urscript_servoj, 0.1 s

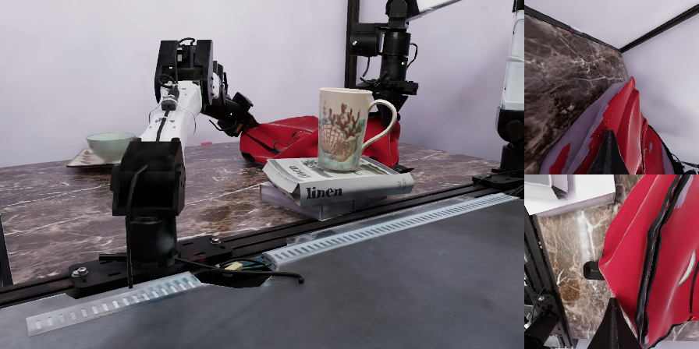R joints 40 88 70 -69 -5 -53, 210 -221 119, -2 10 -99, 100 1 -2, 0. L joints -33 158 138 -7 37 -45, 536 -63 88, 27 -89 -37, -34 -45 83, 0. Camera -552 563 269, 83 -49 -25, -51 -86 -1
servoj([0.7047, 1.5361, 1.2205, -1.2034, -0.0800, -0.9235]) # right
rq_move(255) # right
servoj([-0.5760, 2.7635, 2.4096, -0.1271, 0.6467, -0.7892]) # left
rq_move(255) # left

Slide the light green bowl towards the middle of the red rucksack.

servoj([0.7140, 1.5240, 1.2322, -1.0396, -0.0320, -0.9553]) # right
servoj([-0.5715, 2.7620, 2.3971, -0.1372, 0.6355, -0.7977]) # left
